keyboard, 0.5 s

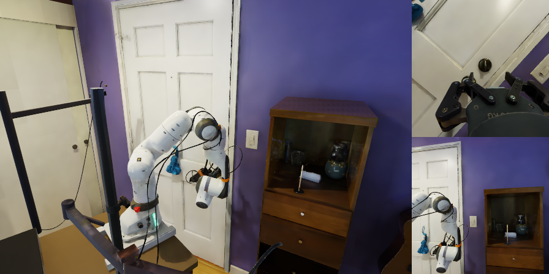R 64 671 1383, 25 -23 94, 66 -67 -34, 87. Camera 184, 0 31 95, 100 0 0

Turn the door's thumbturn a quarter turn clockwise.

-
